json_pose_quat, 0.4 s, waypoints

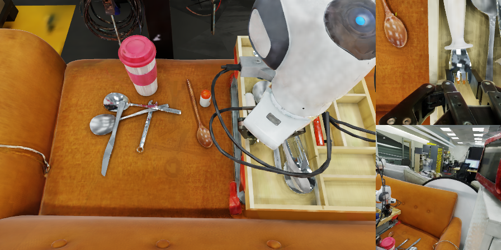R 581 179 126, -7 0 -100, 19 98 -2, 27. Camera 776 -18 634, -45 7 -89, 17 99 0
{"arm": {"position": [0.581, 0.179, 0.126], "rotation": [0.035, -0.097, -0.995, 0.004], "gripper": 0.027}}

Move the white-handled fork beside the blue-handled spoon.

{"arm": {"position": [0.576, 0.179, 0.129], "gripper": 0.000}}
